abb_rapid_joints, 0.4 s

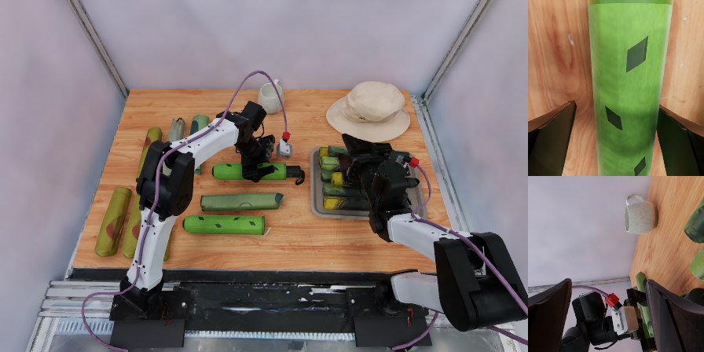R joints 9 74 19 47 3 91, 374 -222 181, 98 10 -14, -14 -2 -99, 69. L joints -31 133 108 -51 21 59, 404 25 29, 1 -43 -90, -100 3 -3, 74. Camera -110 -2 859, 51 1 -86, -1 -100 -2
T_ROB_R: MoveAbsJ [9.0,73.7,19.3,46.7,2.7,90.5], vmax, fine, tool0;
T_ROB_R: g_MoveTo 69.4;
T_ROB_L: MoveAbsJ [-30.9,133.1,107.9,-50.6,20.8,58.7], vmax, fine, tool0;
T_ROB_L: g_MoveTo 74.2;

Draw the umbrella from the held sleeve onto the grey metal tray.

T_ROB_R: g_MoveTo 69.9;
T_ROB_L: MoveAbsJ [-31.2,133.2,107.8,-52.8,20.0,57.9], vmax, fine, tool0;
T_ROB_L: g_MoveTo 23.7;
